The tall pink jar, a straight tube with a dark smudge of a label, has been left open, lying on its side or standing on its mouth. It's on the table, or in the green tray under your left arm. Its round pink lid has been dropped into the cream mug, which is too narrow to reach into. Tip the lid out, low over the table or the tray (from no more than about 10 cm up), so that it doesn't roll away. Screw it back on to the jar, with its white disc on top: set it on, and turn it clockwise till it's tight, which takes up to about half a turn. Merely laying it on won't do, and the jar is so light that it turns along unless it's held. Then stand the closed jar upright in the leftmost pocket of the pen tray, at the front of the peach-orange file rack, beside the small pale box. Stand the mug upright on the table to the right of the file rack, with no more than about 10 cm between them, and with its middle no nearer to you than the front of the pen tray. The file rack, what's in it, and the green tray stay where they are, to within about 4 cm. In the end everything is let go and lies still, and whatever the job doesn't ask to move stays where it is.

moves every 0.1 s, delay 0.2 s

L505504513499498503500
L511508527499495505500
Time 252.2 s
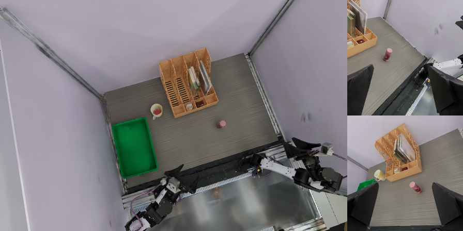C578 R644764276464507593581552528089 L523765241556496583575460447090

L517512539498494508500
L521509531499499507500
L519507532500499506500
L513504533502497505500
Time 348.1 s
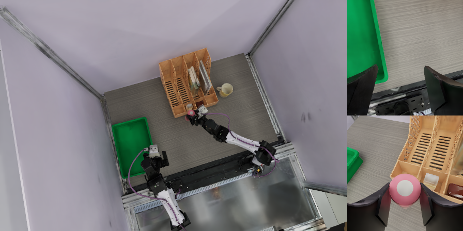C578 R528832325433527569574513567044 L481828260506571570598483508075

R509478508507494497490 L492487491500502512500
R509477508507494497490 L492486491500502512500
R509477508508494498490 L492485491500502512500
R507479505506496499490 L493487494501501509500
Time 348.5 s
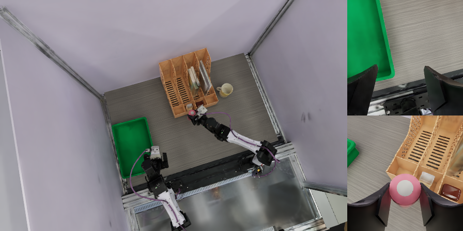C578 R530832326431530566570505571044 L479827257502572569600492506075

R505481504505497501490 L495489496501501506500
R503482503504499502490 L496490498501500504500
R503482504504499503490 L496490499501500503500
R503481505503500504490 L496490500
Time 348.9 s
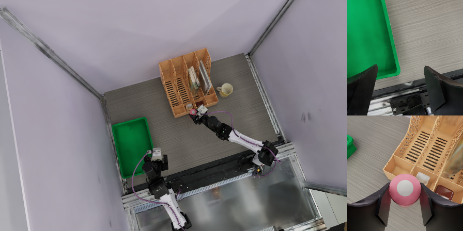C578 R531831326430531564567500574044 L479826255499572569600498503075

R503481505503500504490 L496490501501499503500
R502482504503500504490 L497491501
R501486503502500504490 L498495501
R499492501
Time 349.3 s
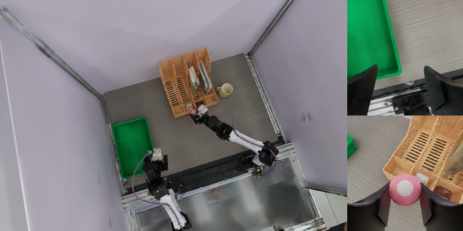C578 R532829327429529564567500574044 L478824255498571570600500503075

R498498501
R498500501
R498500501
hold
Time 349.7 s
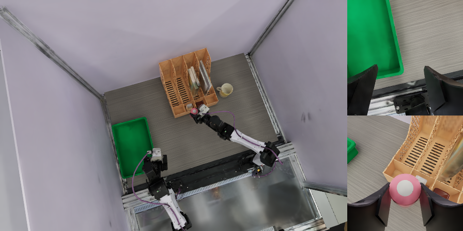C578 R532827327428527564567501574044 L477824255496572570600501504075

R499502501
R500503501
R500504501
R500504500
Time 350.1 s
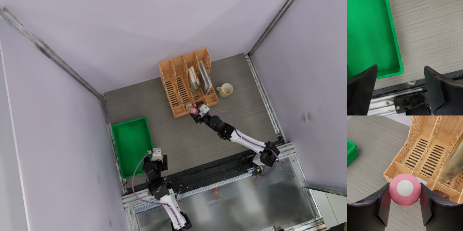C578 R532826328428526564567501574044 L477824255497572570600501504075

R500505500
R500505500
R486504506
R472505511
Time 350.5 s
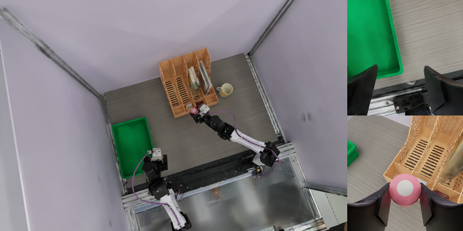C578 R532825328428526564567501574044 L478824255497572570600501504075

R465504514
R463509516498501497490
R462511513498500496490
R468510509498500496490
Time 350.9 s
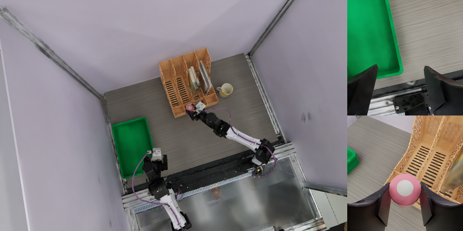C578 R523825334428524565567501574044 L478824255497572570600501504075

R474515507498500496490
R480521507497501495490
R485525506497501495490
R489528503497501496490
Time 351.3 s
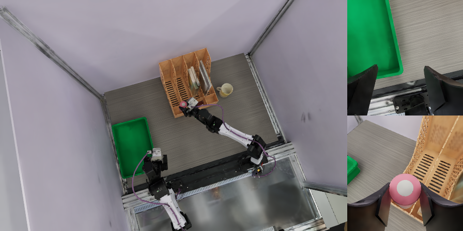C578 R514825338427523564566501575044 L478824255497572570600501504075

R496534499497501495490
R498535498498501497490
R499542497
R500551496499501497490
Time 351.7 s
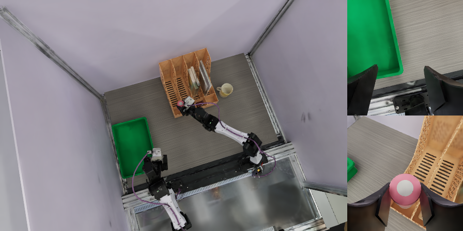C578 R511830340427525564566501575044 L478824255497572570600501504075

R500547496498501497490
R500544497498501497490
R500537497
R500533496
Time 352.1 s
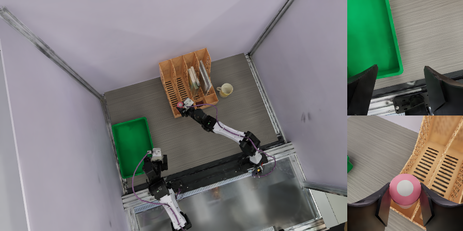C578 R511840340428527564566501575044 L478824255497572570600501504075

R501534496
R502534496
R502528495
R502526495
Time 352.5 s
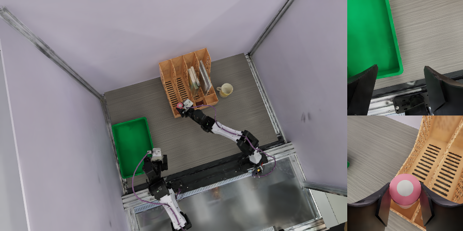C578 R511845340427525564566501575044 L478824255497572570600501504075

R502524496
R502527495499501497490
R503530495498501497490
R503532495498501496490
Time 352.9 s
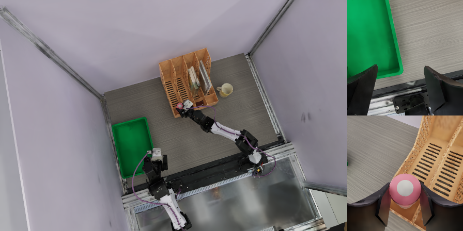C578 R510847341427524564566501575044 L478824255497572570600501504075

R503529495498501496490
R503524495498501496490
R503520494498501497490
R504519494498501497490
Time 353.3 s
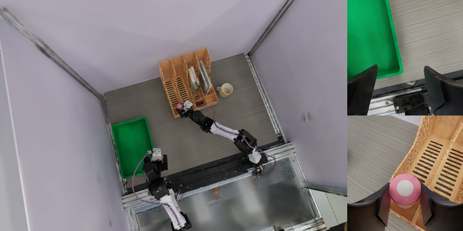C578 R510850341427524564566501575044 L478824255497572570600501504075

R504519494498501496490
R504520494498501496490
R503518495498501496490
R501513496499501497490
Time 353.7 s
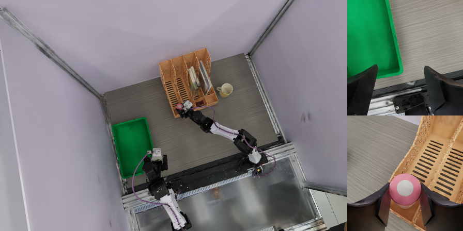C578 R511851340428525564567501575044 L478824255497572570600501504075

R500508497
R500503498
hold
hold
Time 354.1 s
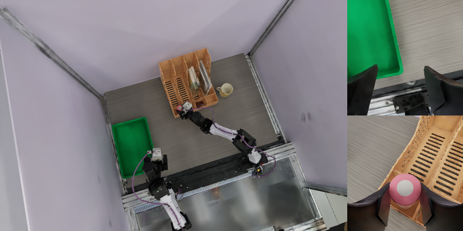C578 R511855339429528564567500574044 L478824255497572570600501504075

hold
R500499500500499500521
R500499500500499500521
R500499500500499500520
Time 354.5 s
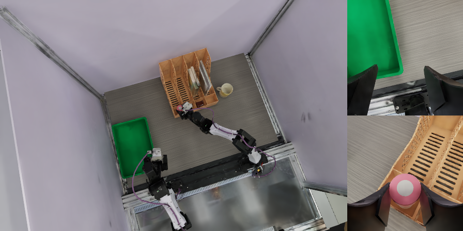C578 R511855339429528565567500574044 L478824255497572570600501504075

hold
hold
hold
hold
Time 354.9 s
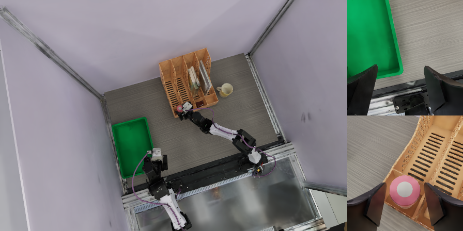C578 R511855339429528565567500574063 L478824255497572570600501504075

R506490496
R511480492
R521471484
R526457478
R530451474
R529456473
R527470472
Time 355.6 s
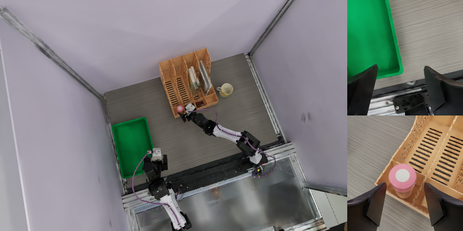C578 R518848334429528565567500574063 L478824255497572570600501504075

R519486479
R517493483498501498500
R515495486498501498500
R517494486498502498500
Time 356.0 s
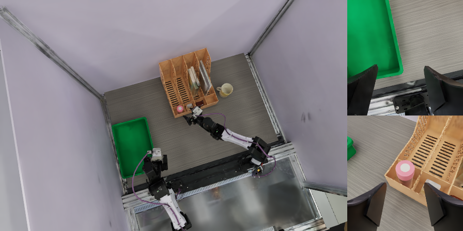C578 R524840328427525564566500575063 L478824255497572570600501504075

R516489487
R513487488
R512490490
R511494491
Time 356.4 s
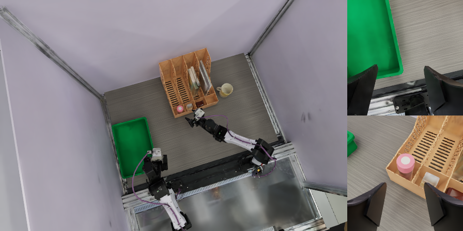C578 R528838324427526564566500575063 L478824255497572570600501504075

R511496491
R511496491
R510495492
R508495494
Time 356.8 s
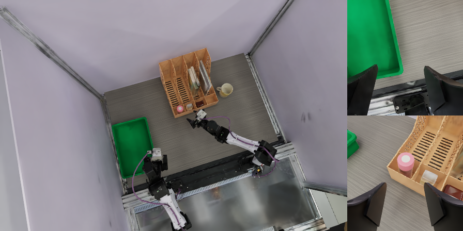C578 R530837322427526564566500575063 L478824255497572570600501504075

R506497496
R505499496
R505500496
R505499496
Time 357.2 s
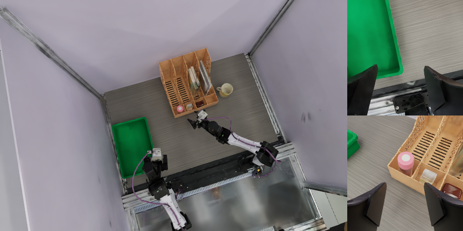C578 R530836322427526564566500575063 L478824255497572570600501504075

R504499497
R503498499
hold
hold
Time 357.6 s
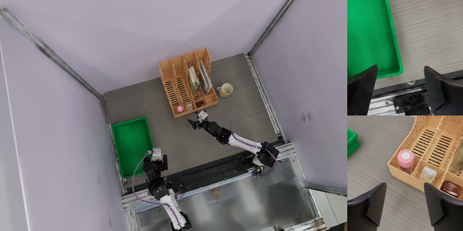C578 R531835321428527564567501574063 L478824255497572570600501504075

hold
hold
hold
hold
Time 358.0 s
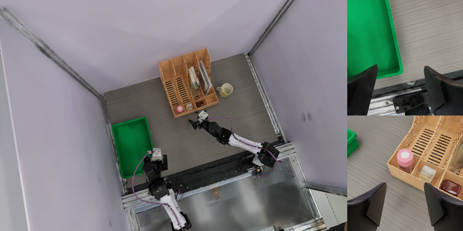C578 R532836321429527565567501574063 L478824255497572570600501504075

hold
hold
hold
hold
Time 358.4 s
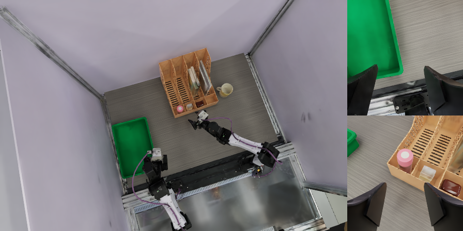C578 R532836321429527565567501574063 L478824255497571570600501504075

hold
hold
hold
hold
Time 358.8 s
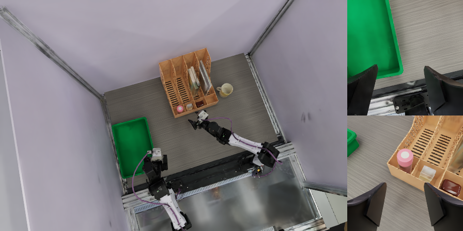C578 R532836321429527565567501574063 L478824255497571570600501504075

hold
hold
hold
hold
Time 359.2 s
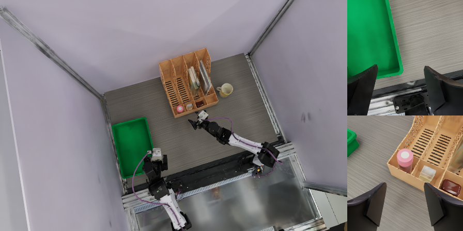C578 R532836321429527565567501574063 L478824255497571570600501504075

done
